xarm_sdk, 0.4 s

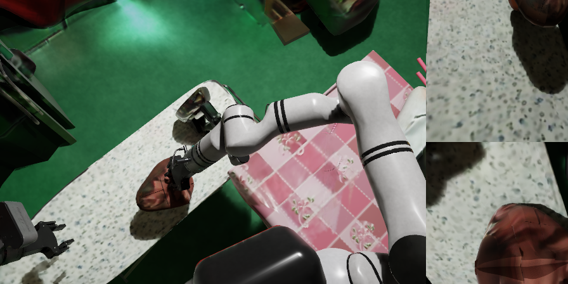R 340 44 170, 10 48 -87, -99 11 -5, 25. L 324 344 147, 8 -41 -91, -98 -18 0, 39. Camera 119 26 1038, 29 -13 -95, -41 -91 0
right.set_servo_cartesian([339.6, 44.1, 169.8, -176.7, 29.5, -95.0])
right.set_gripper_position(334)
left.set_servo_cartesian([324.3, 343.8, 146.6, 179.9, -24.9, -79.6])
left.set_gripper_position(520)

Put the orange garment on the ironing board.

right.set_servo_cartesian([343.8, 66.1, 155.3, -176.2, 29.4, -95.9])
right.set_gripper_position(0)
left.set_servo_cartesian([324.3, 343.8, 146.7, 180.0, -24.9, -79.5])
left.set_gripper_position(515)
